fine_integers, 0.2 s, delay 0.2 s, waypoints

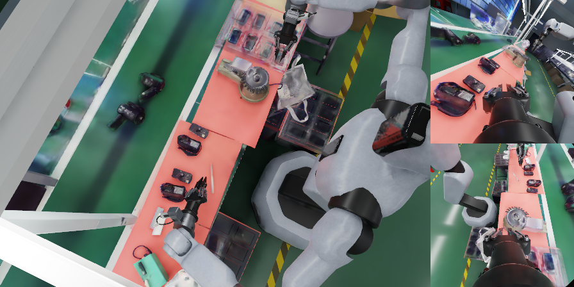R 390 -345 183, -9 46 -88, 98 17 0, 17. L 442 225 90, 12 -86 -50, -76 -40 51, 15. Camera 325 340 1365, 11 -20 -97, -89 -46 0
39007,-34533,18255,-17566,-20932,-4333,1743,44157,22486,9024,19913,-8468,6446,1548

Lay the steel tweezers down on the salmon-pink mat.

done
